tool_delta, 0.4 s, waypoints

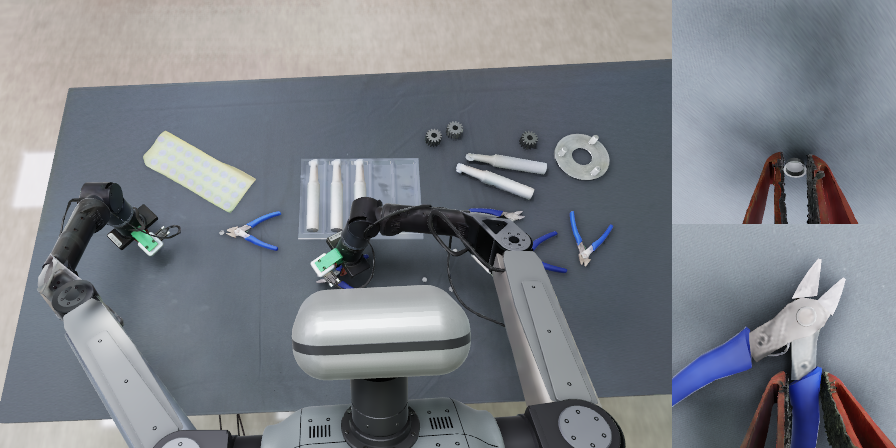R -6 1147 380, -22 96 -14, -54 0 84, 16. L -490 1149 459, 0 100 0, -68 0 -74, 10. Camera 1165, -2 92 39, 100 2 0

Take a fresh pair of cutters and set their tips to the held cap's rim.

R498500500500500500484 L500500500500500500490
